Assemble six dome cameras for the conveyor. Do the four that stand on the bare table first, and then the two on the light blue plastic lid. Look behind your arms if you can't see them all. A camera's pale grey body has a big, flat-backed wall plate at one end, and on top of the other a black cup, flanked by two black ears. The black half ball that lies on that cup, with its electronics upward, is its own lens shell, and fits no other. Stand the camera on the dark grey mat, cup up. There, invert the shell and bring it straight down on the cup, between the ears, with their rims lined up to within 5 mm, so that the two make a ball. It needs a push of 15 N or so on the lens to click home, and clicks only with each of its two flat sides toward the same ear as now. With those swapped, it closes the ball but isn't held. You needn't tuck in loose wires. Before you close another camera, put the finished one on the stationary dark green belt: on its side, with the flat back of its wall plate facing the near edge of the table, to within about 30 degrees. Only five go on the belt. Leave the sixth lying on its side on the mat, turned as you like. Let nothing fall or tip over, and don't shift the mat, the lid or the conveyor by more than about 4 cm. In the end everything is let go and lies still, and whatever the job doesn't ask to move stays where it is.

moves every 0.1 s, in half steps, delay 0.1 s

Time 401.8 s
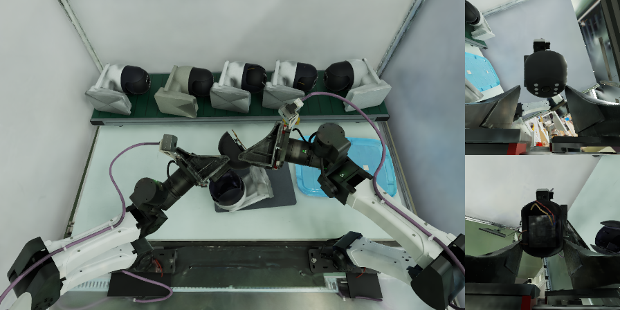C559 R507650339403500525510591540073 L500652340575464556487409460086

L499492502
L499496502
hold
hold
hold
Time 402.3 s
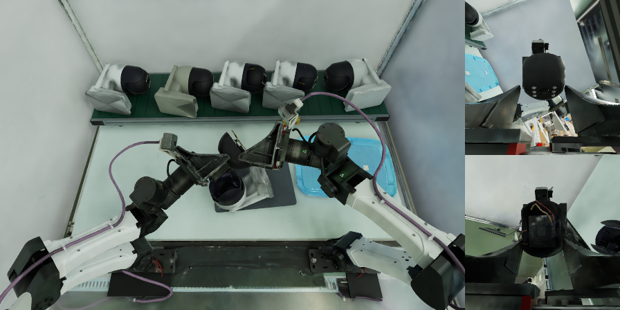C559 R507650339403500524510591540073 L500651340574464556486410459086

hold
hold
hold
hold
hold
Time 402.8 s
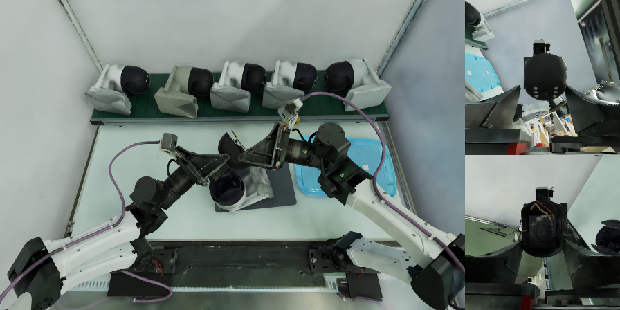C559 R507650339403500524510591540073 L500652340574464557487409460086

L500500500499500502460
L500498500499500502460
L500504500498500501460
L502510501497500503460
L502510501497500503460
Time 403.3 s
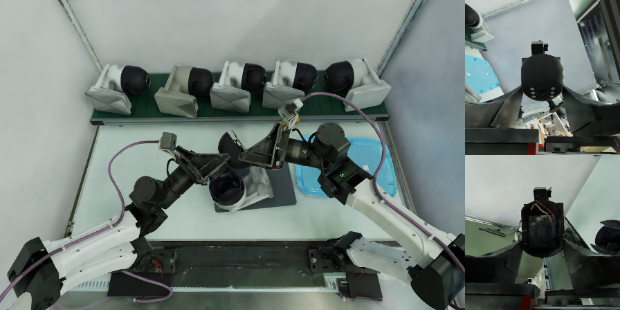C559 R507650339403500525510591539073 L500650340574463557487410459073

L501510502497500503460
R501500498502500501514 L501510502
R500500500500500500514 L501510502
R500500500500500500513 L502510501
L501502498
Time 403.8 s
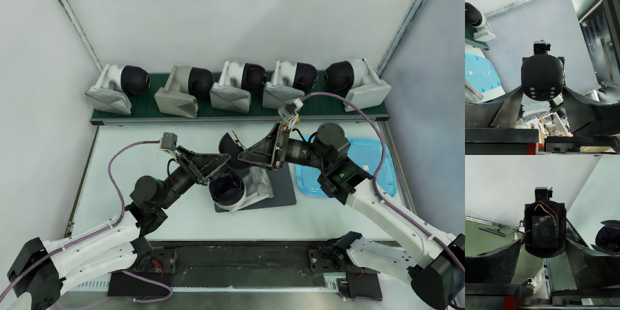C559 R507650339403500525510591539085 L500652341574465557488409460073

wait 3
R531498495504502499500
R560494487506502500500
R585492480509504498500
R571496478507502498500
R556488479518502495500 L490514497504502514490
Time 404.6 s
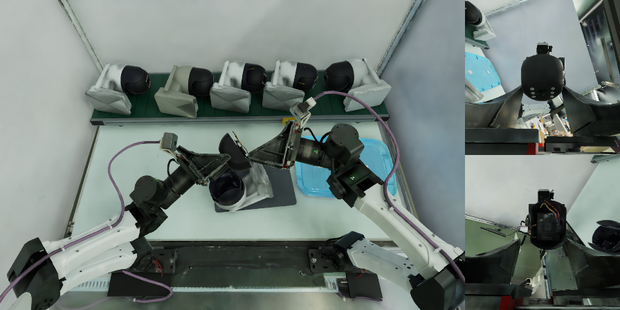C559 R515646338404496528509589544086 L500652340575467557489409461073

R543500496520506489500 L478514489510508522490
R545494511527514485500 L479514487513514533490
R549478519533520487500 L488512486515520540490
R548458508541520487500 L503514484515526548490
R546454507545520489500 L510510482516530551490
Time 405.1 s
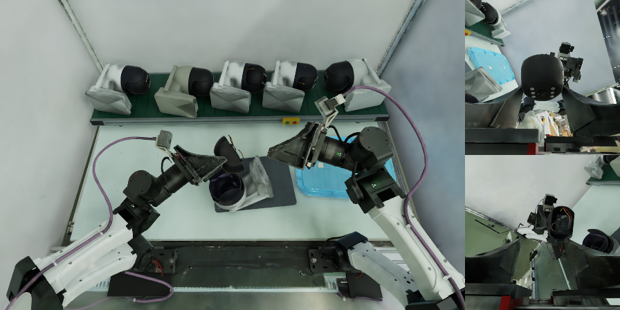C559 R524638337406491532513578562086 L496657342580479556505409459073

R547460512543522488500 L509518484516530553490
R545468518541522489500 L508526486515530555490
R546468520539522489500 L506528487515530555490
R545462518541520489500 L502528488515530555490
R545454516545520490500 L499526489517528553490
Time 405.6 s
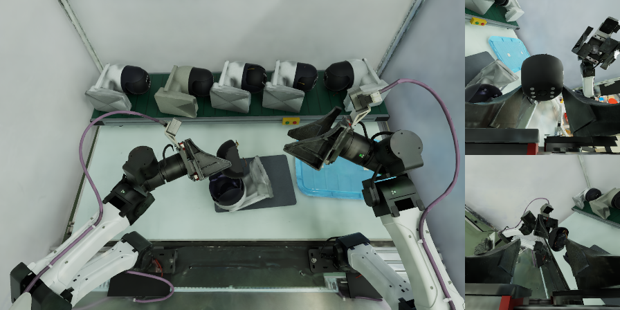C559 R533627337410482540525554580086 L497662342590505544528417452073

R545448511547520491500 L497524491517528553490
R531468509533514493500 L497526491517526553490
R517484507518508495500 L496526493516526553490
R506502508 L494524492516526551490
R503512511 L493524494516526551490
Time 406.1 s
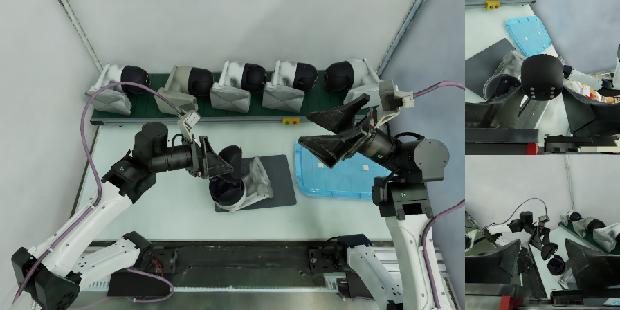C559 R539617337413474543534531589086 L497668343588534534548433443073

R504514514492504498500 L495524494517526553490
R504514514492504498500 L495526496517524553490
R504514514492504500500 L492526500517522553490
R503512511490502499500 L489526501517520553490
R501510511492502500500 L489524503517520553490
